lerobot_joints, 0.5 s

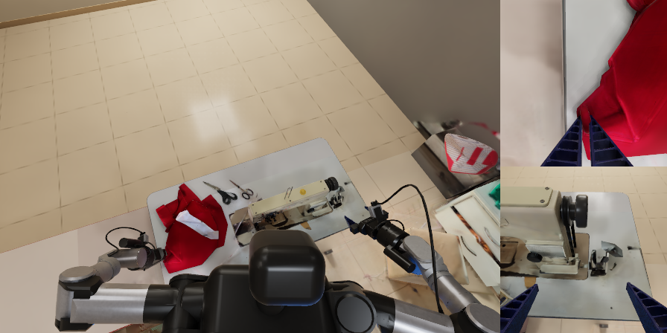R joints 66 -88 -37 -118 21 -14 6, 344 -411 258, 74 33 -58, 41 -91 0, 103. L joints 10 100 -40 -106 100 20 65, 181 449 63, 18 -14 -97, 43 -88 21, 10. Camera 1 51 1290, 48 -1 -88, 0 -100 1
{"right_j1.pos": 66.0, "right_j2.pos": -88.1, "right_j3.pos": -37.0, "right_j4.pos": -118.0, "right_j5.pos": 20.5, "right_j6.pos": -14.4, "right_j7.pos": 6.4, "right_grip.pos": 100, "left_j1.pos": 10.2, "left_j2.pos": 99.6, "left_j3.pos": -40.4, "left_j4.pos": -106.2, "left_j5.pos": 99.6, "left_j6.pos": 20.1, "left_j7.pos": 64.6, "left_grip.pos": 10}

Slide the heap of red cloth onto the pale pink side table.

{"right_j1.pos": 66.0, "right_j2.pos": -88.1, "right_j3.pos": -37.0, "right_j4.pos": -118.0, "right_j5.pos": 20.5, "right_j6.pos": -14.4, "right_j7.pos": 6.4, "right_grip.pos": 100, "left_j1.pos": 9.4, "left_j2.pos": 104.2, "left_j3.pos": -41.6, "left_j4.pos": -108.8, "left_j5.pos": 91.3, "left_j6.pos": 22.3, "left_j7.pos": 56.1, "left_grip.pos": 0}
